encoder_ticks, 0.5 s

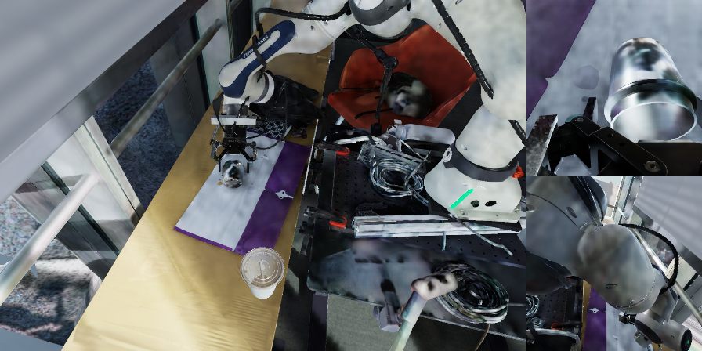R joints -39 73 32 -79 8 120 52, 612 2 30, -15 72 -68, 98 20 0, 89. Camera 356 587 753, 17 -63 -76, -97 -26 0
1600,2879,2415,1144,2139,3416,2634,89

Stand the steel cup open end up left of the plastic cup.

1600,2876,2414,1142,2138,3415,2630,35
